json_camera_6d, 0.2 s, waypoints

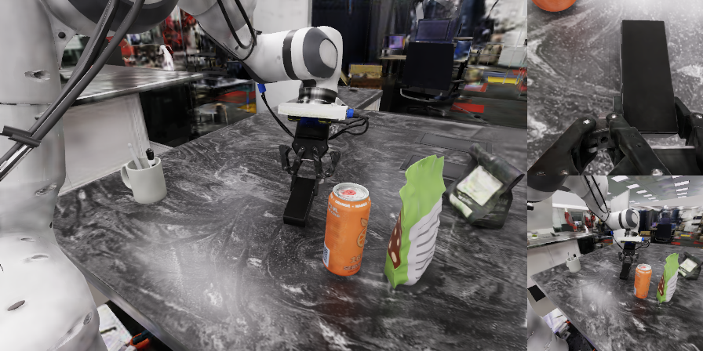R 94 29 668, -13 99 3, -94 -13 32, 47. Camera 397, -3 -88 -47
{"arm": {"position": [0.094, 0.029, 0.668], "rotation": [-0.319, -0.017, -0.947, -0.939, -0.131, 0.319], "gripper": 0.047}}

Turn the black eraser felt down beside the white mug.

{"arm": {"position": [0.058, 0.003, 0.671], "rotation": [-0.205, 0.221, -0.953, -0.978, -0.076, 0.193], "gripper": 0.008}}
